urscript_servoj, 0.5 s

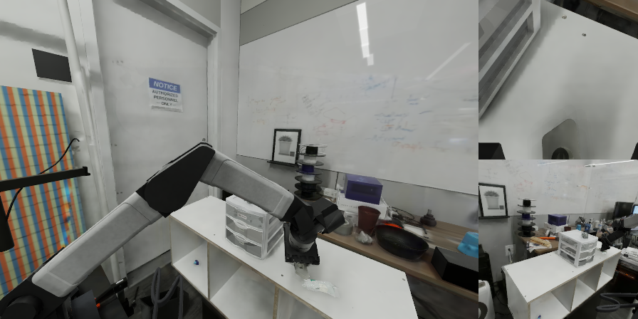R joints -37 141 111 -33 -34 -57, 481 -278 53, 63 22 -74, 45 -89 11, 31. Camera 49 -395 444, 75 63 -19, 64 -77 2
servoj([-0.6390, 2.4605, 1.9382, -0.5824, -0.5943, -1.0003])
rq_move(147)

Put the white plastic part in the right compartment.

servoj([-0.8218, 2.1312, 1.2929, 0.1423, -0.5298, -0.3509])
rq_move(255)
